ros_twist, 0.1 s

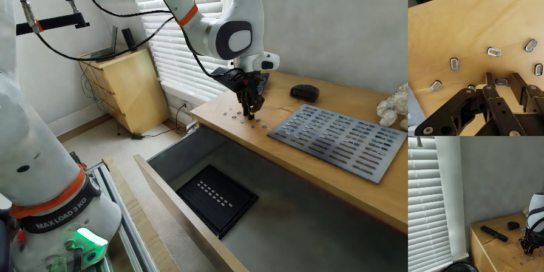R 566 23 13, 0 0 -100, 22 97 0, 27. Camera 121 -403 407, 40 69 -60, 79 -60 -16

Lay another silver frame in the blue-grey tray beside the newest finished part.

twist: {linear: {x: 0.000, y: 0.000, z: 0.000}, angular: {x: 0.00, y: 0.00, z: 0.00}}
gripper: {position: 0.027}
